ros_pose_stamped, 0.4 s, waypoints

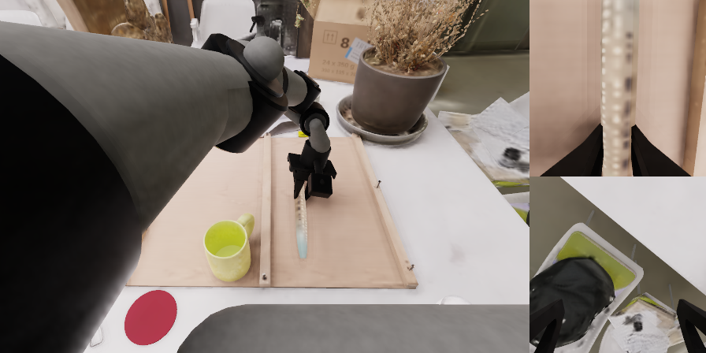R 378 -519 309, 0 0 -100, 77 64 0, 89. L 465 -17 23, -24 22 -95, 2 98 22, 20. Base. Camera 65 60 503, 69 1 -72, 1 -100 -1
right_pose: {position: {x: 0.3782, y: -0.5194, z: 0.3091}, orientation: {x: 0.422, y: 0.907, z: -0.001, w: 0.001}}
right_gripper: {position: 0.0893}
left_pose: {position: {x: 0.4649, y: -0.0173, z: 0.0229}, orientation: {x: 0.003, y: -0.987, z: -0.110, w: 0.120}}
left_gripper: {position: 0.0203}
base: {forward: 0.0000, left: 0.0000, turn_left: 0.000}

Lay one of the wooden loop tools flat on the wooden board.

right_pose: {position: {x: 0.3783, y: -0.5193, z: 0.3090}, orientation: {x: 0.422, y: 0.907, z: 0.000, w: 0.002}}
left_pose: {position: {x: 0.4642, y: -0.0205, z: 0.0205}, orientation: {x: 0.008, y: -0.980, z: -0.157, w: 0.118}}
left_gripper: {position: 0.0000}
base: {forward: -0.0001, left: 0.0000, turn_left: 0.000}
